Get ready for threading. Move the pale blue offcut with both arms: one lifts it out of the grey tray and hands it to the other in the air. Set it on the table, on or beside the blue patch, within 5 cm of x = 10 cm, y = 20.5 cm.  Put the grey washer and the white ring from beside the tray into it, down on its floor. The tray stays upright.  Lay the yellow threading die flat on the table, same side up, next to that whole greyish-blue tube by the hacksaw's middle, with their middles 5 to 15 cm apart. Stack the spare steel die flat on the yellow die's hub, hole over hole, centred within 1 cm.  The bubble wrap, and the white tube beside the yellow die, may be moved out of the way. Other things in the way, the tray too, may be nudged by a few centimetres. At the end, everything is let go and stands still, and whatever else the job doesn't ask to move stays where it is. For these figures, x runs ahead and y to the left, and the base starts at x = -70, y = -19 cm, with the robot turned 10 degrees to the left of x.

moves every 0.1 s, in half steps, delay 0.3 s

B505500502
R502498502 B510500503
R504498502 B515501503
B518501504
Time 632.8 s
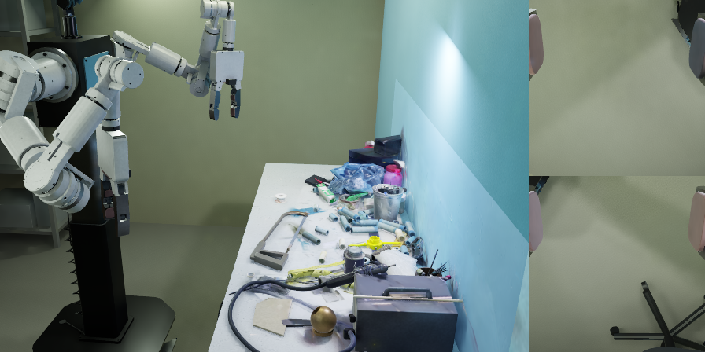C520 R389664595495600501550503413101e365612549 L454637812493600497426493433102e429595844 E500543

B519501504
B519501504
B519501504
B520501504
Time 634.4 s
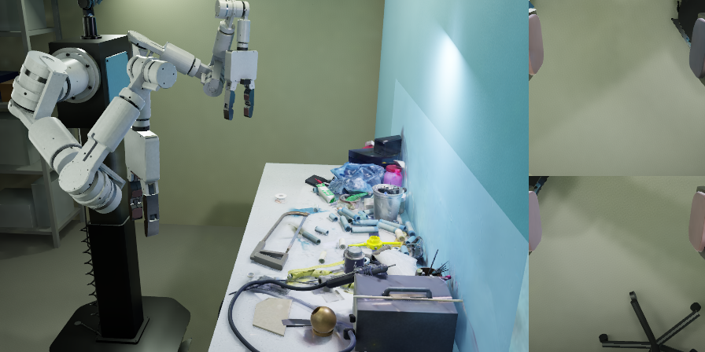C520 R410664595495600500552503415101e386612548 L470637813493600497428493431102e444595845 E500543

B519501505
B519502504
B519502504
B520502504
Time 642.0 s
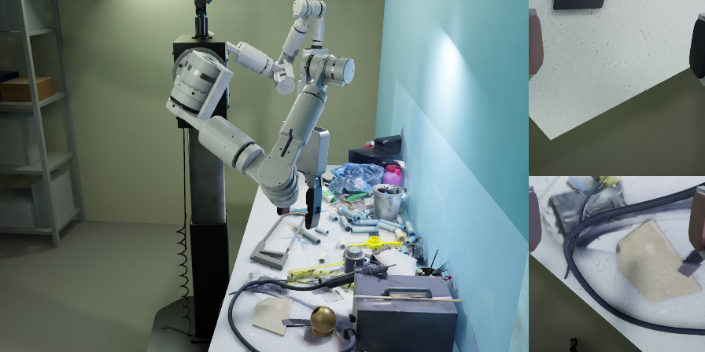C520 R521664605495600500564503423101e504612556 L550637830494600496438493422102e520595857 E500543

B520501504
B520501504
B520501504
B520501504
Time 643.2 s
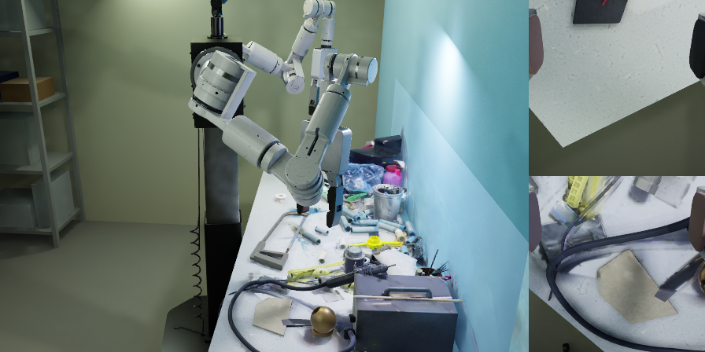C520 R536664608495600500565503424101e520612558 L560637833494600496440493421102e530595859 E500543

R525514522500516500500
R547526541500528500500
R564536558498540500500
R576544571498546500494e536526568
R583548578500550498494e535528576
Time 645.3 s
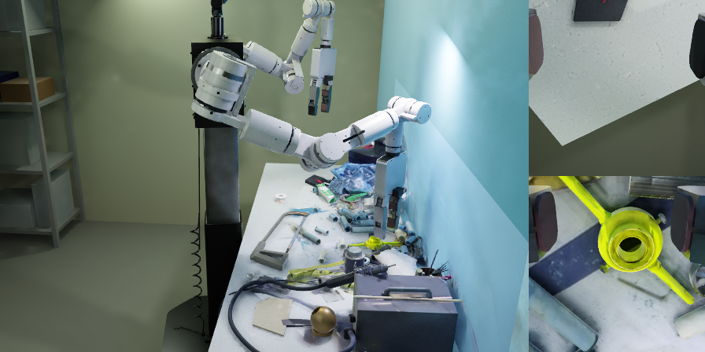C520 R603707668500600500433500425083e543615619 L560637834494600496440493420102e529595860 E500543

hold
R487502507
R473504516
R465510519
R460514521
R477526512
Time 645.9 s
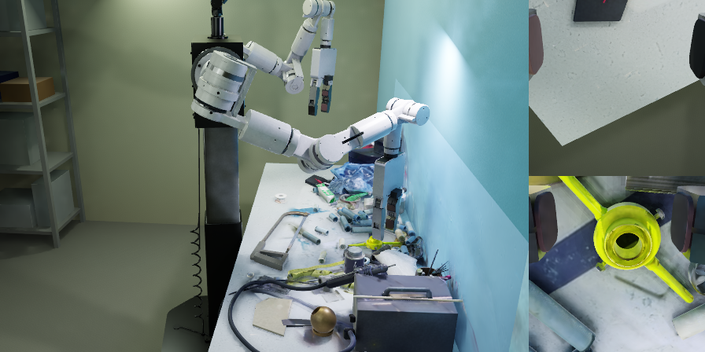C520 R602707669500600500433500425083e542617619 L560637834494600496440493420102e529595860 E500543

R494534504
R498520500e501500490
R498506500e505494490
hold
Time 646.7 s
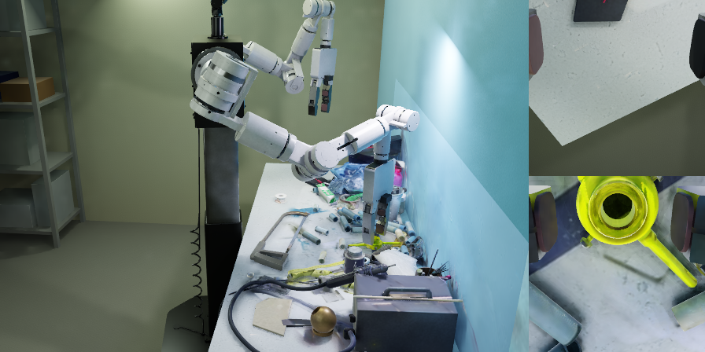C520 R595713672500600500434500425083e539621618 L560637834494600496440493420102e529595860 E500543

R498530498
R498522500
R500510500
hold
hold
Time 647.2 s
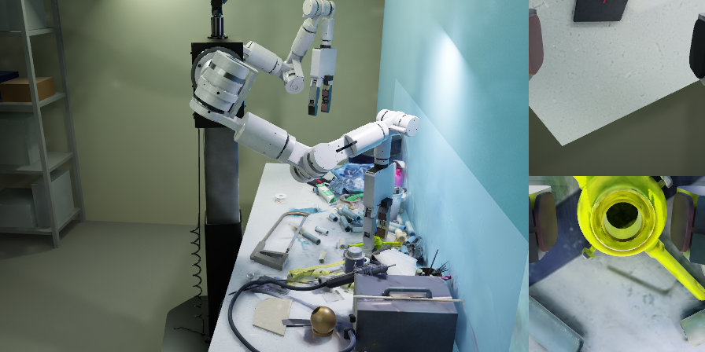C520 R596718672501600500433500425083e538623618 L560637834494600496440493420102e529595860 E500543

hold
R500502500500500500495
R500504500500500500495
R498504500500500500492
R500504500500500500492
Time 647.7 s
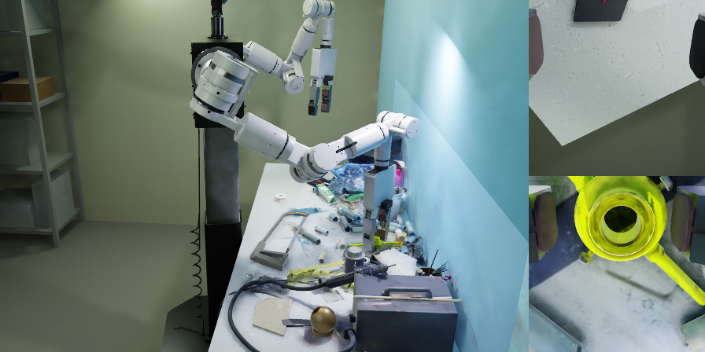C520 R596719672500600500433500425080e538623618 L560637834494600496440493420102e529595860 E500543

R500504500500500500495
hold
R500502500500500500496
hold
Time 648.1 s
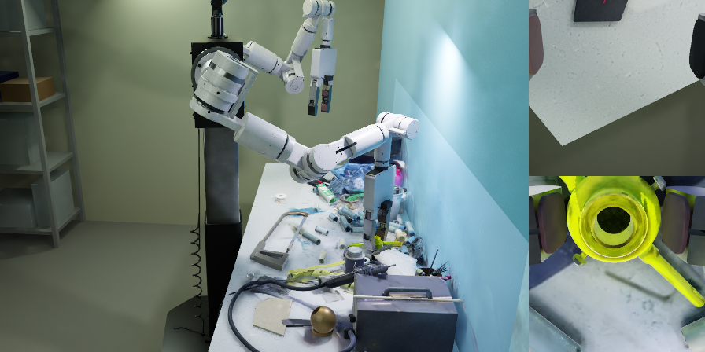C520 R596719672500600500433500425065e537623618 L560637834494600496440493420102e529595860 E500543

hold
R500502500
hold
Re505494492
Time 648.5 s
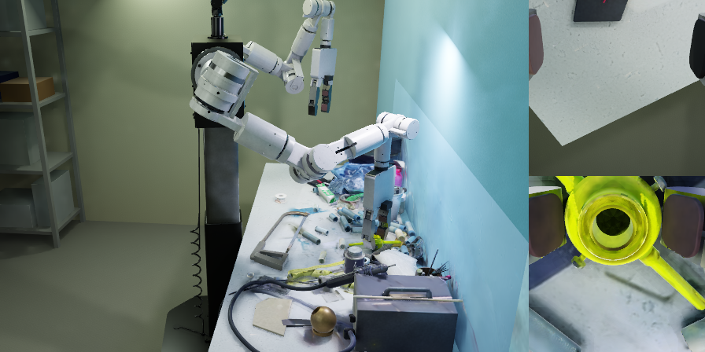C520 R596719672500600500433500425052e537623618 L560637834494600496440493420102e529595860 E500543

Re505494492
R500502496
hold
hold
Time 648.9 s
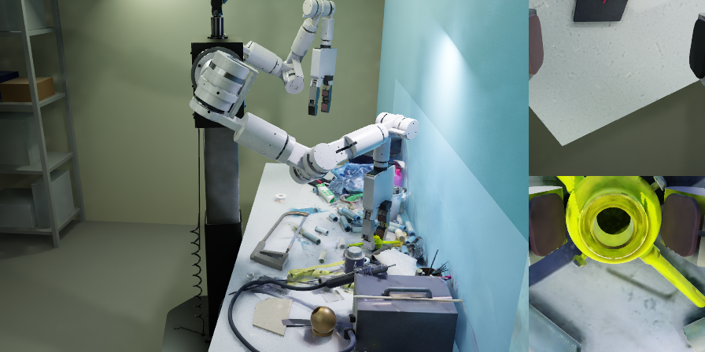C520 R596720672500600500434500425053e538623618 L560637834494600496440493420102e529595860 E500543

hold
R500498500
R500494500
R500494500
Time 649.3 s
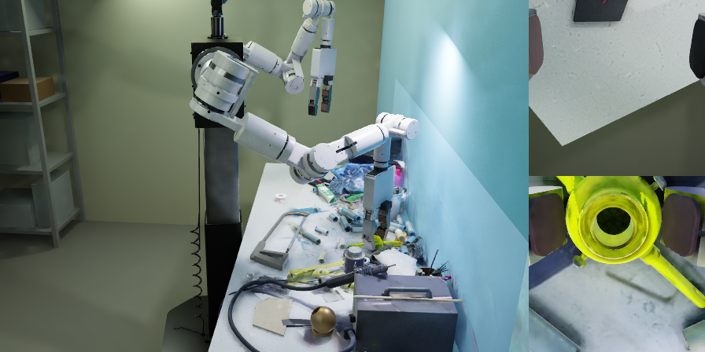C520 R596720672501600500434500425053e538623618 L560637834494600496440493420102e529595860 E500543

R500492500
R500480500
R500468500
R502456500
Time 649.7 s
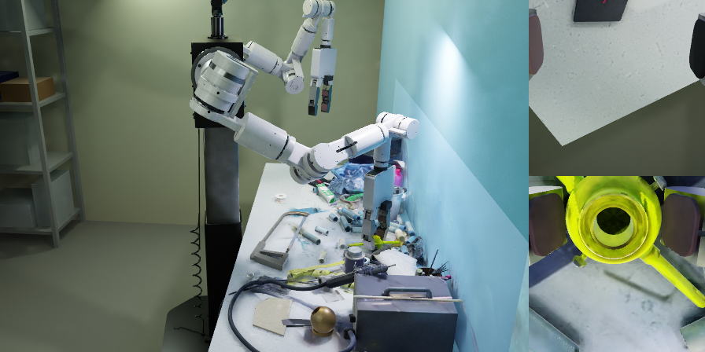C520 R596719672500600500434500425053e538622617 L560637834494600496440493420102e529595860 E500543

R502448500
R504468502
R502492502
hold
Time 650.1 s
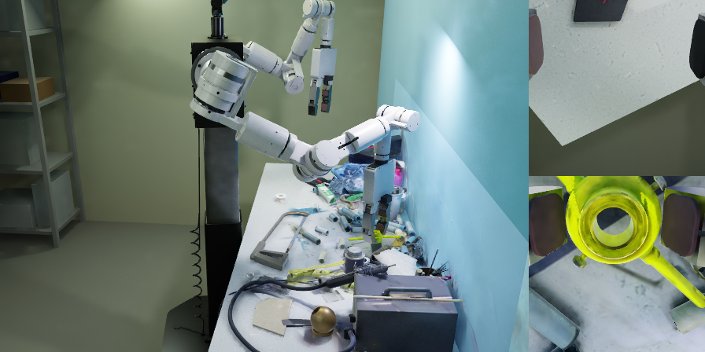C520 R595712671500600499434499425053e540620617 L560637834494600496440493420102e529595860 E500543

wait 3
R485492515500484500500
R472486528500466500500
R459482539500452500500
R450480549500444500500
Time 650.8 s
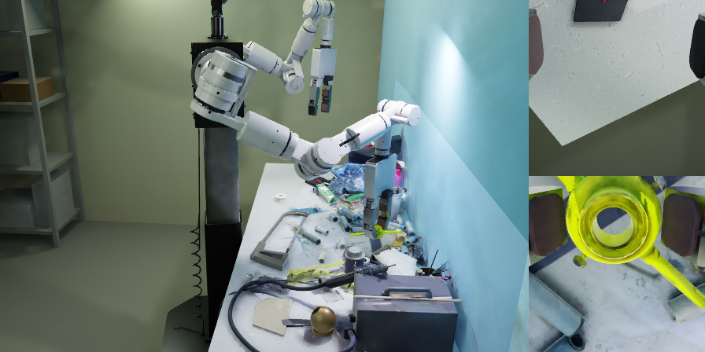C520 R595709672500600499435500424053e540619617 L560637834494600496440493420102e529595860 E500543

R450486549500442500500
R455490545500442500500
R457494541500442500500e492510524
R459498539500442498500e490510523
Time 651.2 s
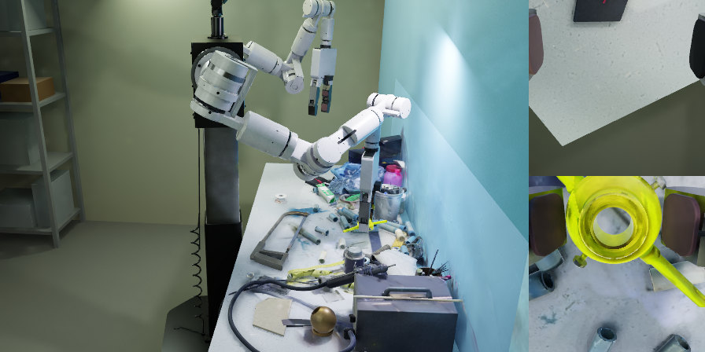C520 R587705680500600500468500405053e540619619 L560637834494600496440493420102e529595860 E500543

R459502541500442500500
R459502539500440500500
R459502539500442500500
R461502539500442500500
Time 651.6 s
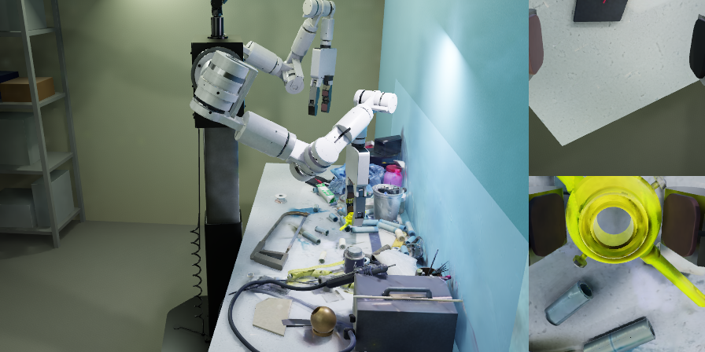C520 R577704689500600499513499401053e539620624 L560637834494600496440493420102e529595860 E500543

R459502539500442500500
R459502539500442500500
R459500539500442500500
R459500539500442500500
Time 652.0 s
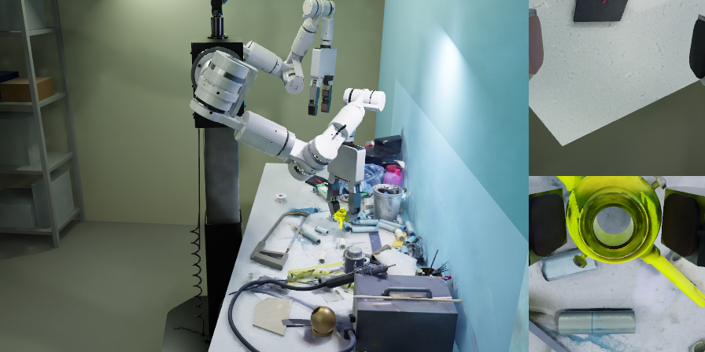C520 R569704697500600499556499417053e539619628 L560637834494600496440493420102e529595860 E500543

R468506534500448500500
R474510526500456498500
R483528515500476500500
R491546507
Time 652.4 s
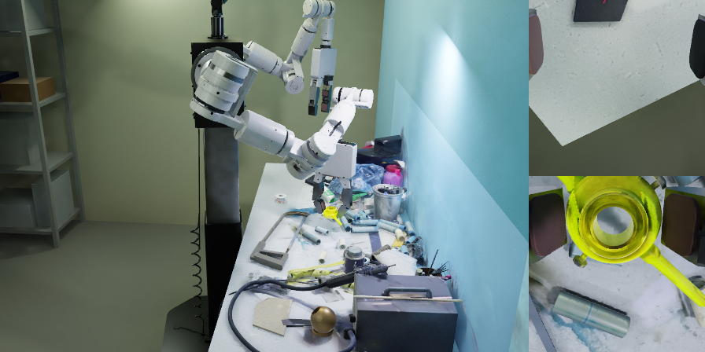C520 R560705706499600499587500450053e538619633 L560637834494600496440493420102e529595860 E500543

R496530500e486518503
R498506498
hold
hold
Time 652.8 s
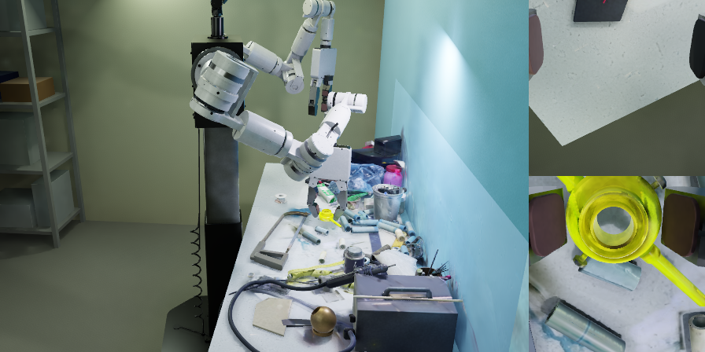C520 R557711709500600500593500464053e536620635 L560637834494600496440493420102e529595860 E500543

hold
R491518509
R485534519
R489534511
R496530502
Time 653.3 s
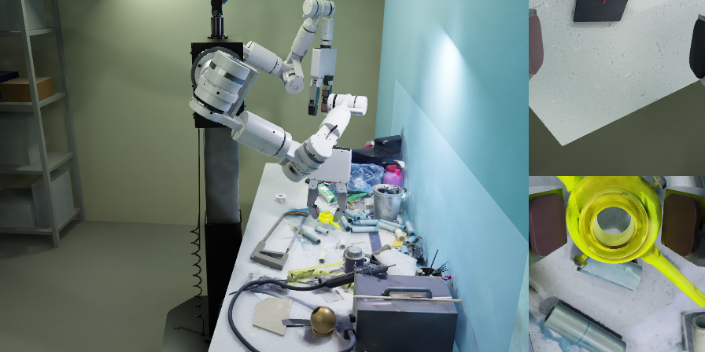C520 R557712709500600500593500464053e535622635 L560637834494600496440493420102e529595860 E500543

R498522500
R500514498
R500508500500502498530
R498502500500502498530
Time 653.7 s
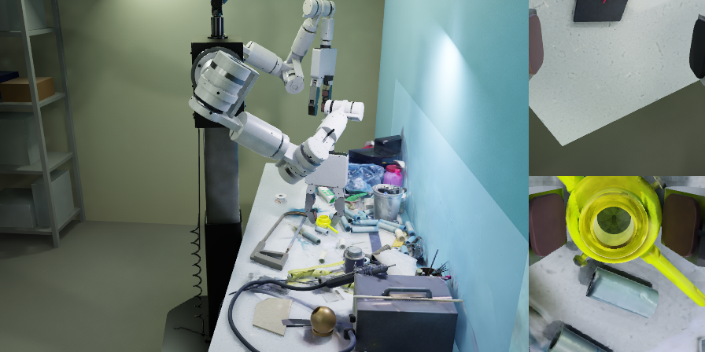C520 R555718712500600500594500465053e533624636 L560637834494600496440493420102e529595860 E500543

R498500500500500500507
hold
hold
hold
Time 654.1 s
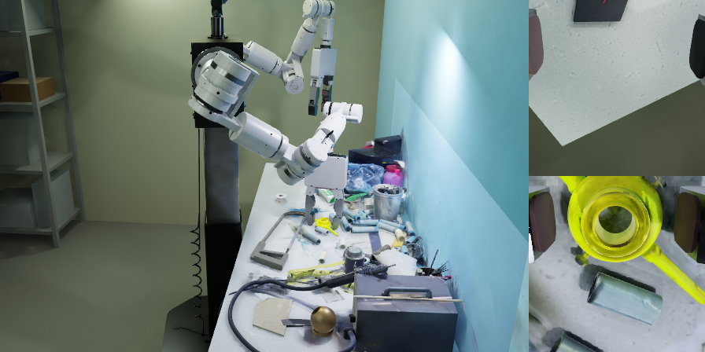C520 R555719712500600500593500464081e533625636 L560637834494600496440493420102e529595860 E500543

hold
hold
hold
hold
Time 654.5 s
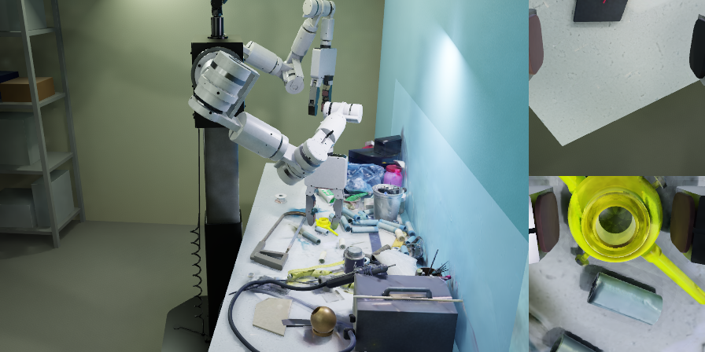C520 R554720712500600500593500464080e533625636 L560637834494600496440493420102e529595860 E500543

hold
hold
hold
hold
R500502500
R500502500
hold
hold
hold
hold
R500502500
R500504500
hold
hold
hold
hold
hold
R500502500
hold
hold
hold
hold
R502502500
R500504500
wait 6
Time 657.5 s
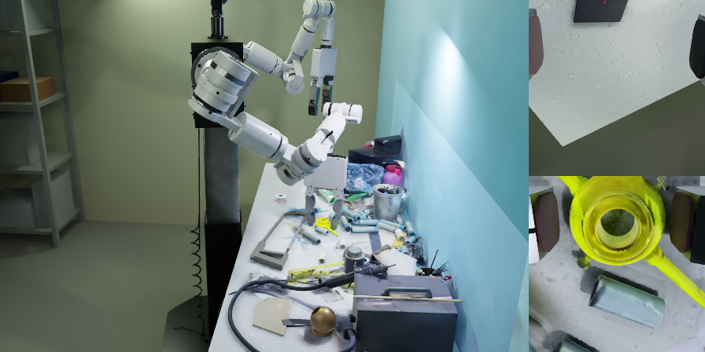C520 R554720713500600500593500464079e532625636 L560637833494600496440493420102e529595860 E500543

R500504500
R500504502 B501500494
R500504502 B501500493
R500504502 B501500493
R500500500 B500500500
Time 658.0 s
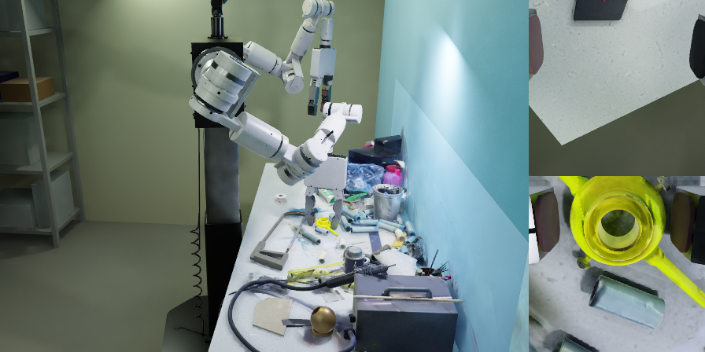C520 R554720713500600500594500465079e533625637 L559637834494600496440493420102e528595860 E500543

R500500500
R502500500
R500492500
hold
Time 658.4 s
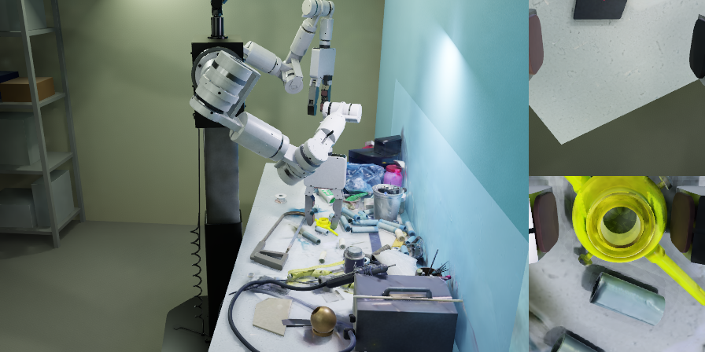C520 R554720713500600500594500465080e533625637 L559637834494600496441493420102e528595860 E500543

hold
hold
R500488500
R500478500
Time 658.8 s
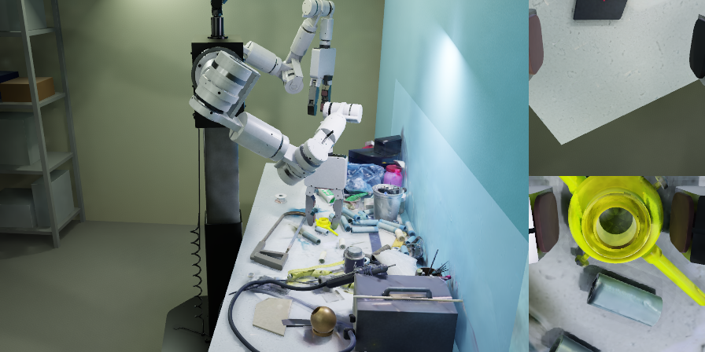C520 R555720712500600500594499465080e533625637 L559637834494600496441493420102e528595860 E500543

R500454500
R500432502
R510442523
R519460544
R512480527
